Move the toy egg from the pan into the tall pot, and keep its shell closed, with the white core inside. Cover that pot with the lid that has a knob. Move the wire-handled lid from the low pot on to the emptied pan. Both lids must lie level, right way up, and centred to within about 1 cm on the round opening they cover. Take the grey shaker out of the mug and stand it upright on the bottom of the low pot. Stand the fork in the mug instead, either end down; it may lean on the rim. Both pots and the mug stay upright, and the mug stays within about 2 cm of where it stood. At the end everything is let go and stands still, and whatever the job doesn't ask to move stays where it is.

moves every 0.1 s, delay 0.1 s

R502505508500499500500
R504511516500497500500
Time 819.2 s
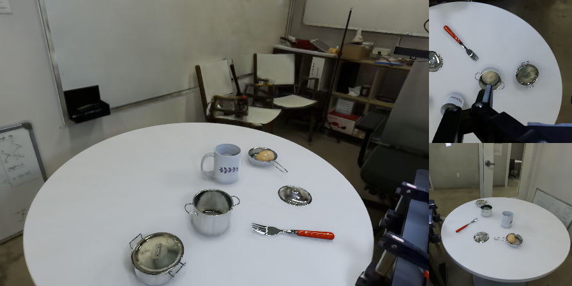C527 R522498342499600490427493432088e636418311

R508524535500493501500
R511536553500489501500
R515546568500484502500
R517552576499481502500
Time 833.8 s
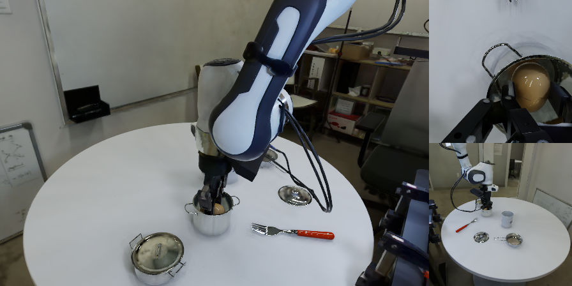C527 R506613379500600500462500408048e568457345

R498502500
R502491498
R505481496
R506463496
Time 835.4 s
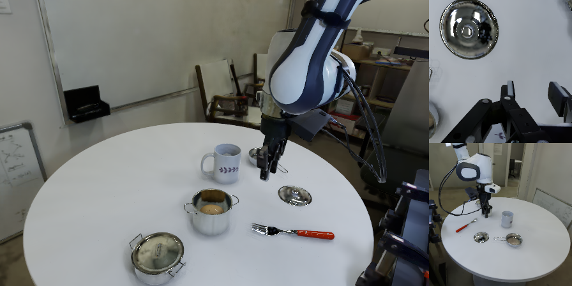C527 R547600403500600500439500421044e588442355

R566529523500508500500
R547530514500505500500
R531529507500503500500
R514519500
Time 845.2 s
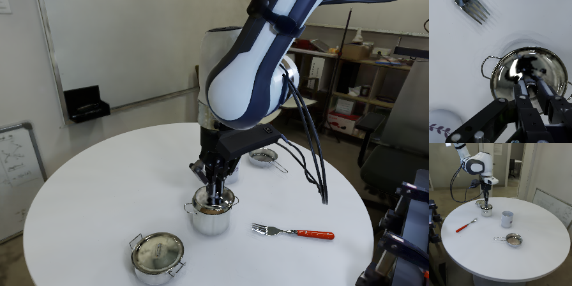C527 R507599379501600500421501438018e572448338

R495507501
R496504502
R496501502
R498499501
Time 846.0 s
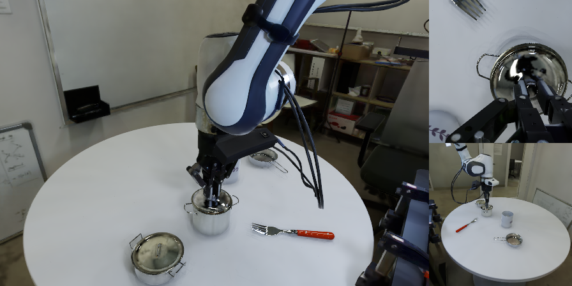C527 R505601379500600500421500439018e571450339

R502499499
R502499499
R502499499
R502499499
R502499499
R502499499
R502499499
R502499499
R502499499
R502499499
R502500499
R502501499
R502501499500500500527
R501501500500500500527
R500500500500500500527
R500500500500500500519
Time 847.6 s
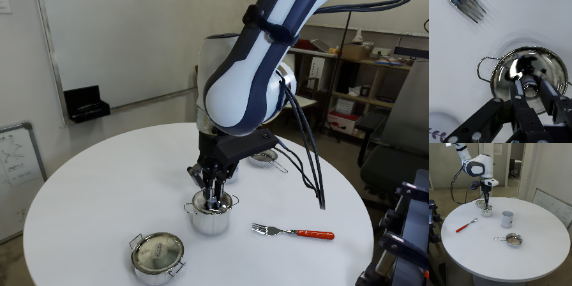C527 R506601379500600500421500439034e571450339

R502492499500499500510
R505484498
R497471488500505500500
R490461480500510500500
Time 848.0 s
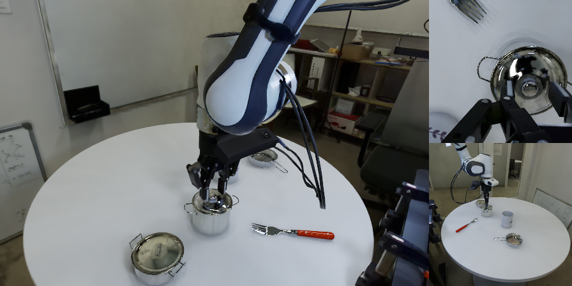C527 R506599378500600500421500439045e572448337

R475466463500519500493
R464476449501527500493
R455492441501533499494
R449506441502536499500
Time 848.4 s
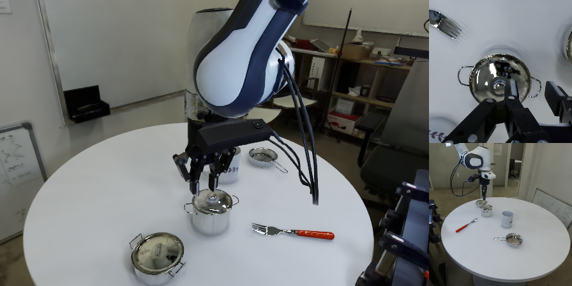C527 R498590365499600498410498457037e573445330

R448518449502534499500
R448528458503532498500
R459534475503524498500
R469535488503518498500
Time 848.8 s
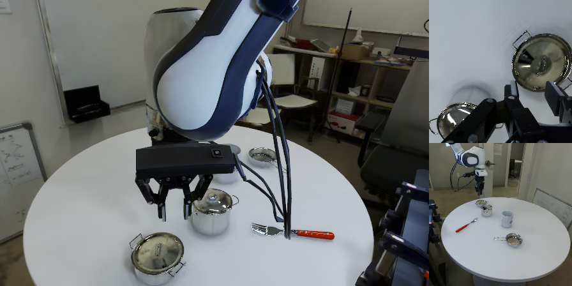C527 R485593347499600498401499485037e568449321

R480527499503511499500
R487518506502507499500
R490509507502505500500
R491505506502504500500
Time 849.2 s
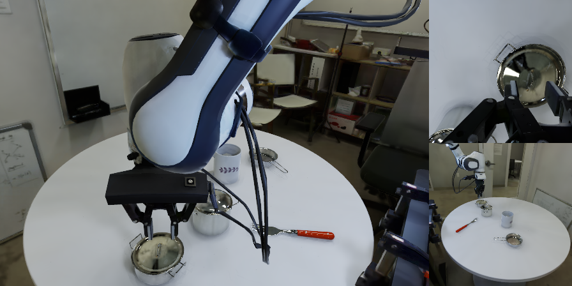C527 R482599346500600498400500492037e563455319

R492503505502503500500
R494504504502503500500
R495505503
R497505502
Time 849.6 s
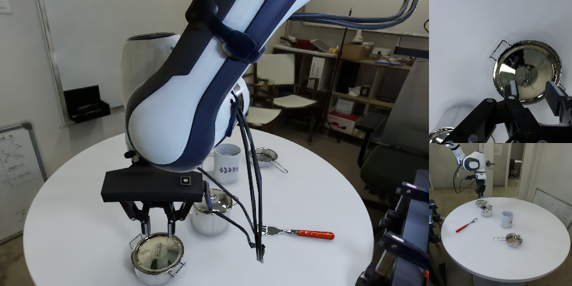C527 R480599347499600499400499495037e563456319

R498504501
hold
hold
R501498500
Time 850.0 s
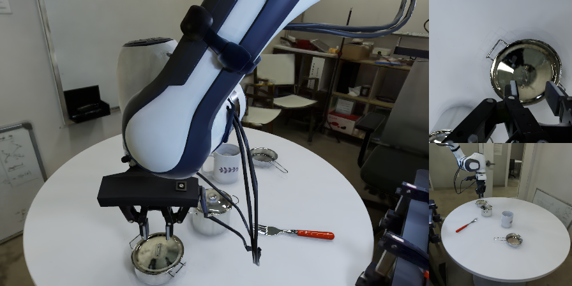C527 R479601347500600500400500495037e562457318

R501498500
R502498500
R502498500
R502498500
R502498500
R502498500
R502498500
R502498500
R502498500
R502498500
R502498499
R502498499
R502498499
R502499500
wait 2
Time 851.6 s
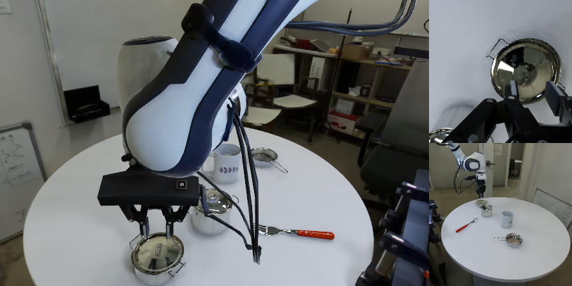C527 R480600347500600500400500495037e562457318

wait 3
R499508500500503500500
R499516501500507500500
R498523501500507500500
R497528501500505500500
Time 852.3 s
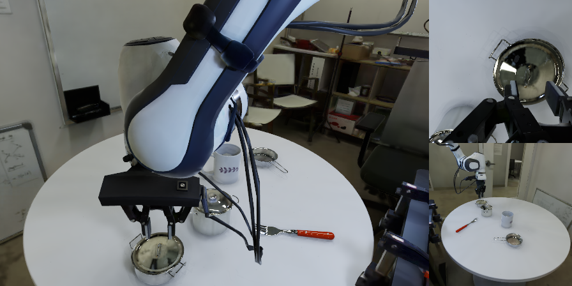C527 R481601347501600500400501499037e562457318

R495529500500503501500
R491527500
R488521500500502503500
R487516500499502503500
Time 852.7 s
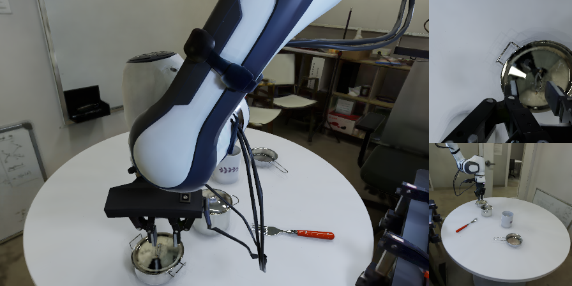C527 R483606347503600501400503499037e561460318

R486512500499502503500
R486510500499502503500
R487509500499502503500
R488510500499502503500
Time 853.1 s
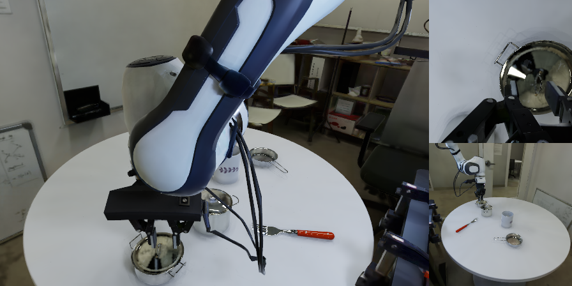C527 R482607347502600500400502500037e560461319

R490510500
R493508501
R496505501500500501463
R498501500500499500463
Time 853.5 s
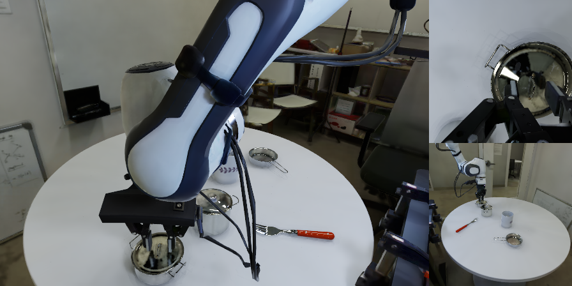C527 R480610347500600500400500502035e559463319

R499499500500499500466
R500497499500499500475
R502498499500499500484
R502498499500499500493
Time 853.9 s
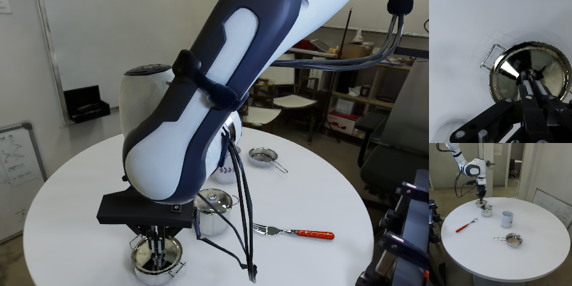C527 R479610348500600500400500502002e559464319

R503498499
R503498499
R506493499
R508487498
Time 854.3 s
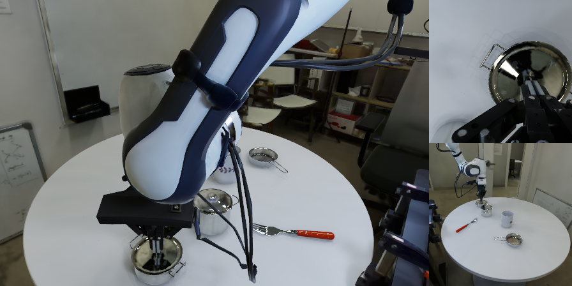C527 R479610347500600500400500501002e559463319

R514474506
R519461515500498499498
R531453535500497499498
R542449552500496499498
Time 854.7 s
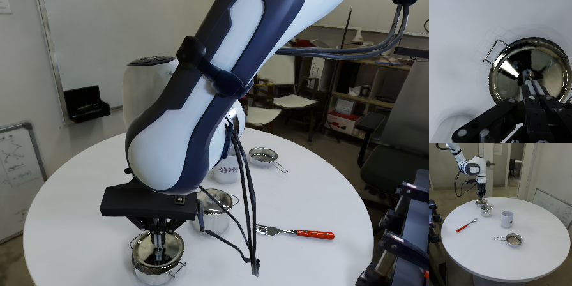C527 R481604351498600500400498500002e561459321

R553454566500494498498
R558459572499493498498
R559466573499493497498
R558472571499492497498
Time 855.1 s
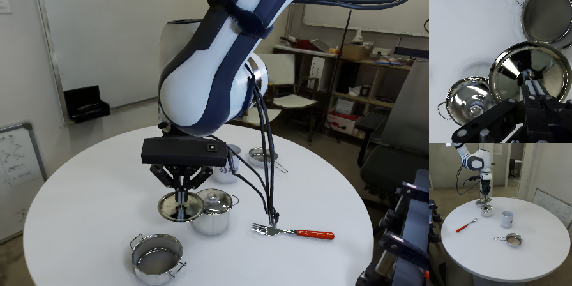C527 R493593373498600501400498495002e568450329

R556477569500492497498
R554480568500491498498
R554484568499491498498
R553486570499491498498
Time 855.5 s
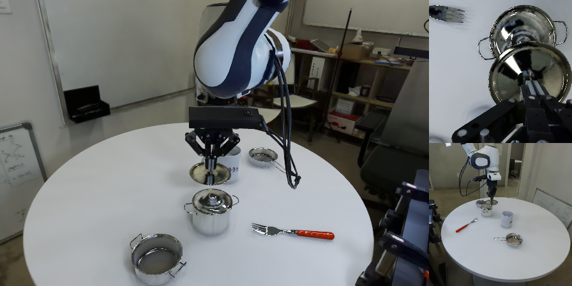C527 R507589396498600501401498488002e575446340

R553489571499491498498
R552491571499491498498
R550494571499491498498
R548496572499491498498
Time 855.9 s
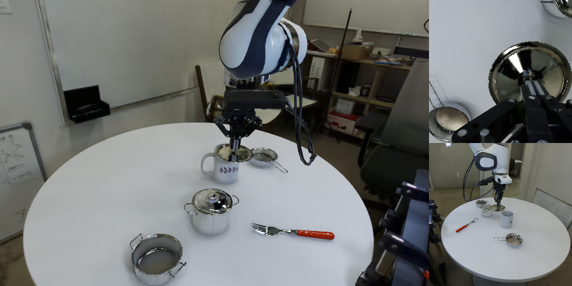C527 R523587418498600501402499480002e580445350

R546502573499492498498
R544508574499492498498
R542519574499492498498
R541527575499492498498
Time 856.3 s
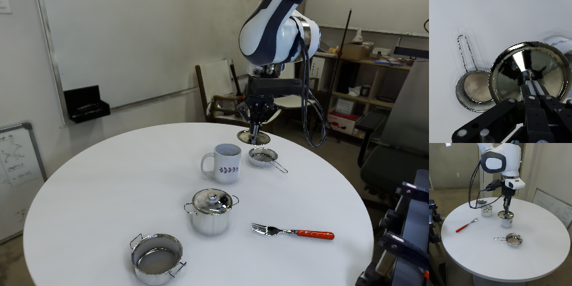C527 R538587440498600501404498474002e585449361

R533542564499493498498
R525555553499494498498
R512555533499496498498
R501551519499497498498
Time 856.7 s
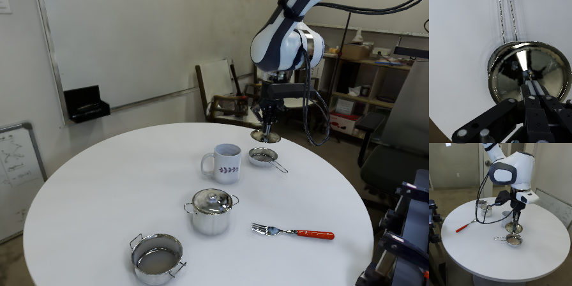C527 R549598456499600500405499469002e587458372

R494534511
R492518508
R493507508
R496501508
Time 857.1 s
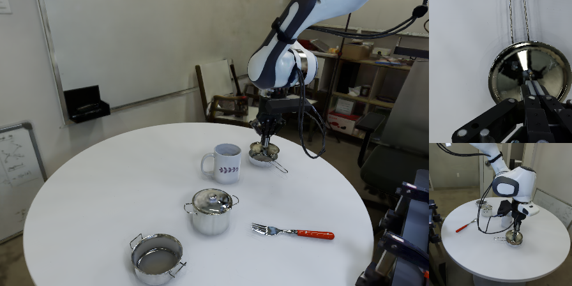C527 R548607457500600499406499467002e586466376

R498500506
R499501505
R500502504
R501503503
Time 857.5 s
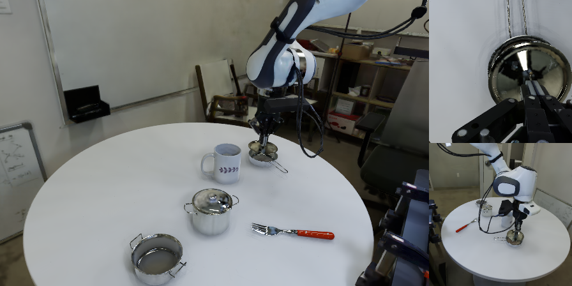C527 R548606458499600499406499467002e585466376

R502502502
R502501501
hold
hold
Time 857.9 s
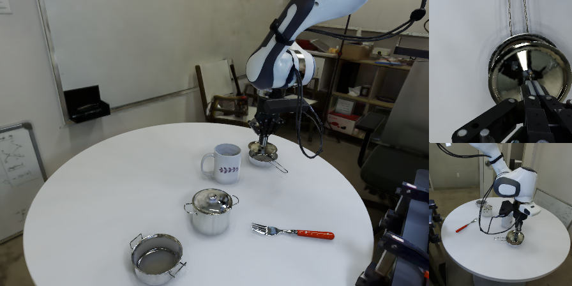C527 R548607458500600500406499467002e585467376

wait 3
R502503497
R503506495
R503511495
R503514495
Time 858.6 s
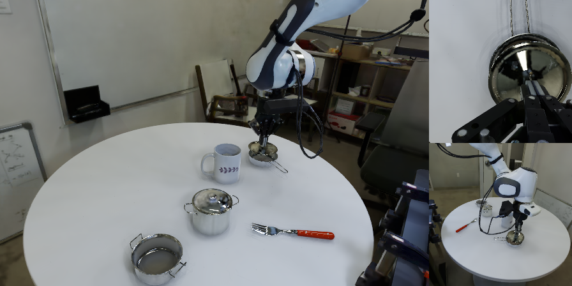C527 R548608458500600499406500466002e585468377

R502514497
R500513498
R498509500
R497505501
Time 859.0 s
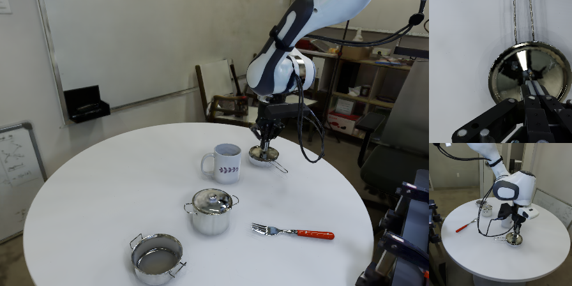C527 R550612457501600499406501466002e585469377

R496502501
R496501501
R496501501
R496501501
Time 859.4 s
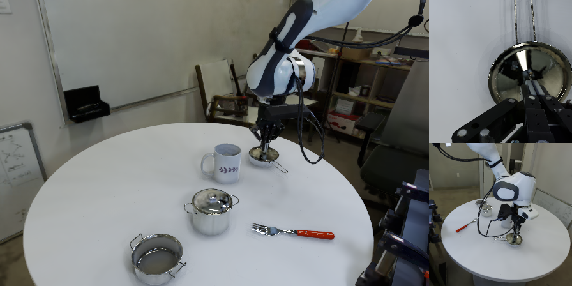C527 R549612457501600499406501466002e585470377

R497502500
R498502500
R499502500
R500501500
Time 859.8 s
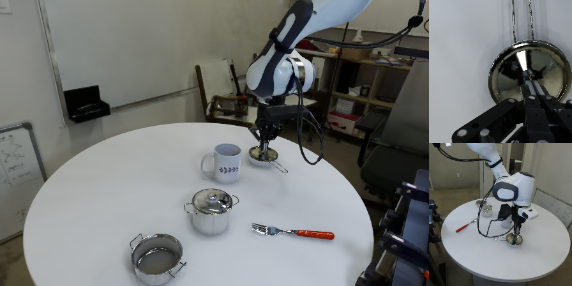C527 R549612457500600500406500466002e585470377

R499500500
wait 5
R500501499
R500502499
R500502499500500500535
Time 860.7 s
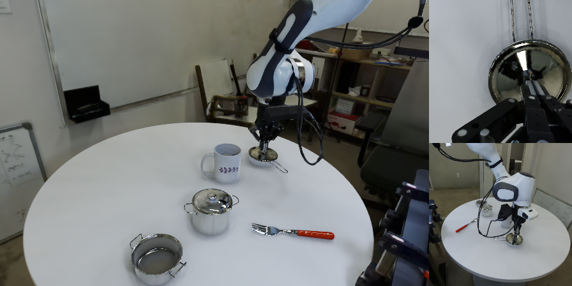C527 R548612457500600500406500467002e585470377

R500502499500500500535
R500502499500500500532
R500502499500500500523
R502492496500500500515
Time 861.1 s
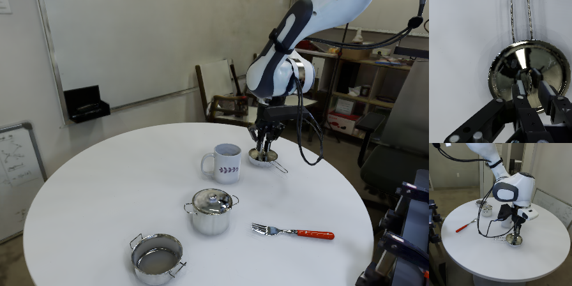C527 R548612457500600500406500467030e585470377

R504481493500500500506
R493464483500494500500
R482447472500488500500
R466438456500479499500
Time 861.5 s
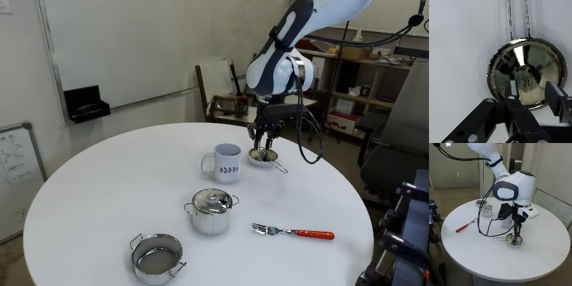C527 R546608457499600501406499465037e585466375

R456434442499472498500
R450439434498467497500
R449445432498465497500
R454466438498469497500
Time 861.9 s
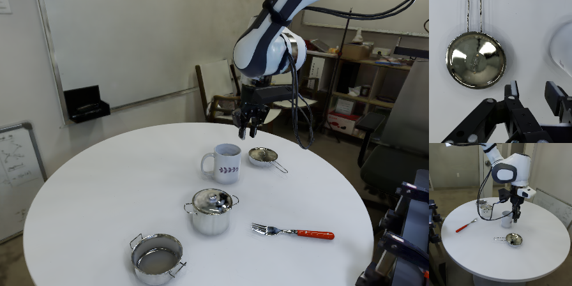C527 R527592443498600502419499442037e583457367

R460484445498473497500
R481505463499481497500
R498520479499488496500
R509519493499492497500
